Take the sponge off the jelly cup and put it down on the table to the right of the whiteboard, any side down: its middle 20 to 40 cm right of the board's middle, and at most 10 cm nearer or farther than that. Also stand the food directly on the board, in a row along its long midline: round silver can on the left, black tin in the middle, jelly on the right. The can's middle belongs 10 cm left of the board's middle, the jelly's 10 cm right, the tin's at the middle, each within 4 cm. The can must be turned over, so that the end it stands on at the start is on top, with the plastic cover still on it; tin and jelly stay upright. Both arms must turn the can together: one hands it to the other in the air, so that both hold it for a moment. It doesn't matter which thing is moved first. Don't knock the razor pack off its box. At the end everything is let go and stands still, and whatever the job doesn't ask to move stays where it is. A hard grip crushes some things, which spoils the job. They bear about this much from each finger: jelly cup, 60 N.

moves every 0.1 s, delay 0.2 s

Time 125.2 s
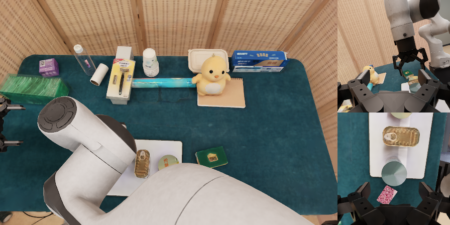C568 R454668282501600500502500400085e541551222 L403637295600500502502526404085e406560247

hold
hold
hold
hold
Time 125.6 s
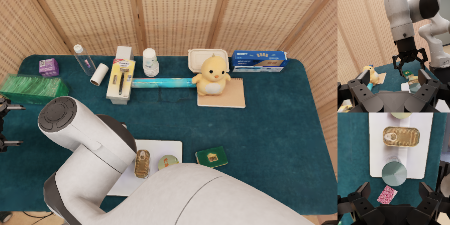C568 R454668282501600500502500400085e541551222 L403637295600500502502526404085e406560247

hold
hold
hold
hold
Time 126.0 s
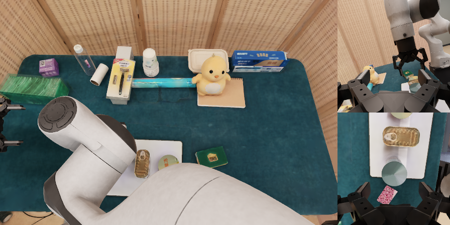C568 R454668282501600500502500400085e541551222 L403637295600500502502526404085e406560247

done
